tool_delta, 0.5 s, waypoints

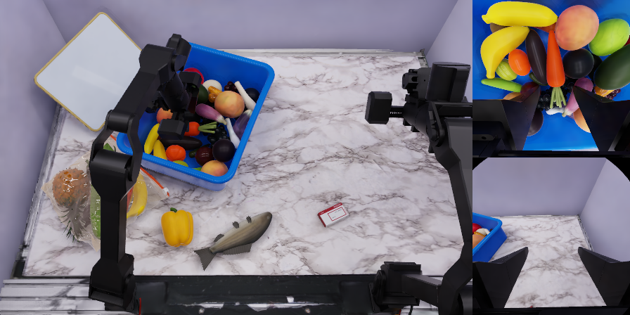R 358 667 517, 3 63 78, 100 0 -4, 86. L -121 845 594, 19 98 5, 23 -9 97, 54. Camera 948, 0 87 49, 100 0 0

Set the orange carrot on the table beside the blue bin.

R500500500 L499501543497498496499
